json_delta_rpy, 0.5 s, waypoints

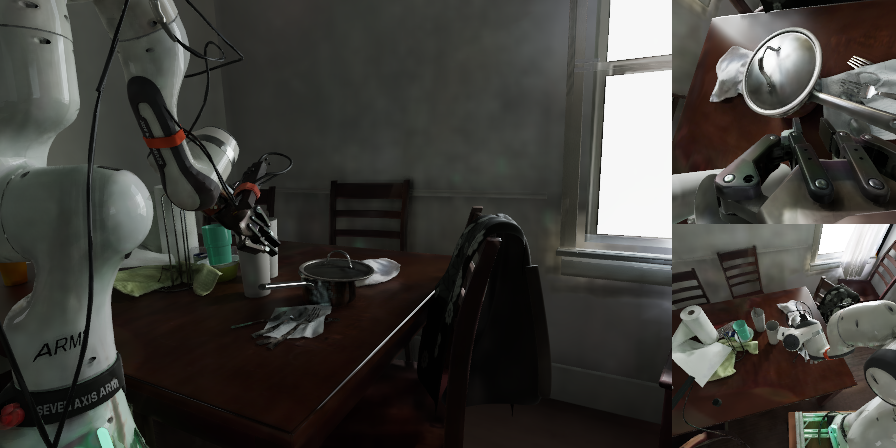R 503 228 168, 66 -16 -73, -69 -50 -52, 28. Camera -128 -609 430, 70 69 -20, 70 -72 -5

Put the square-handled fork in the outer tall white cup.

{"arm": {"position": {"x": -86.0, "y": -119.9, "z": -48.3}, "rotation": {"roll": -23.0, "pitch": 6.7, "yaw": 28.0}}}
